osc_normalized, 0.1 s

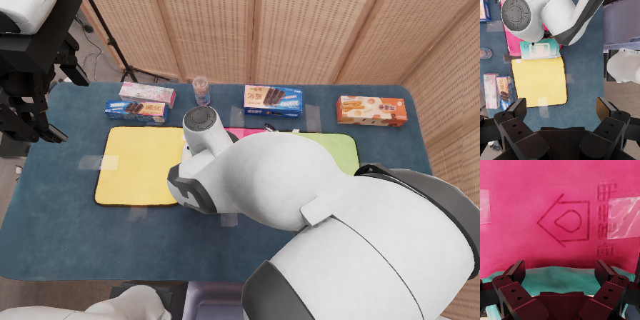R 429 108 33, 0 1 -100, -100 -7 0, 85. L 330 250 520, -1 -1 -100, -100 -1 1, 85. Camera 158 -4 833, 37 3 -93, 12 -99 1

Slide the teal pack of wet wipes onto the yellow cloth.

[-0.005, 0.089, 0.001, 0.000, 0.000, 0.000, -1.00, 0.006, 0.001, 0.001, 0.001, 0.006, -0.005, -1.00]
